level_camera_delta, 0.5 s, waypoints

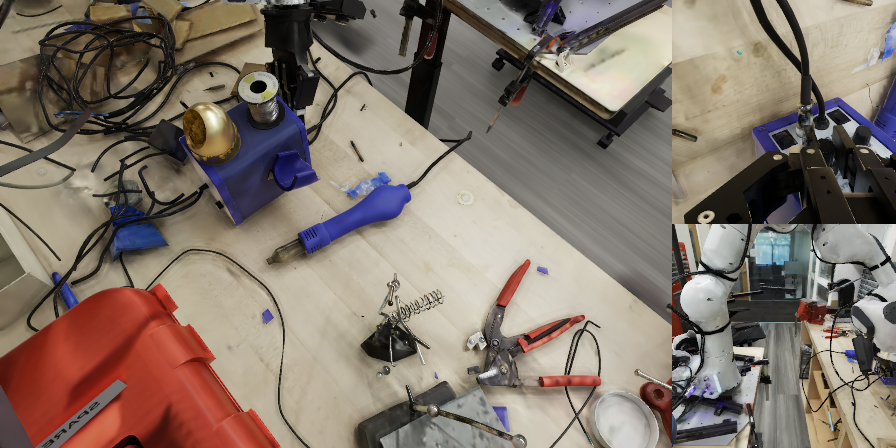R -70 583 482, 2 83 -56, 53 -49 -70, 18. Camera 653, -1 89 46, 100 1 0

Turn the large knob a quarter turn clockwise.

R505506498466501472483
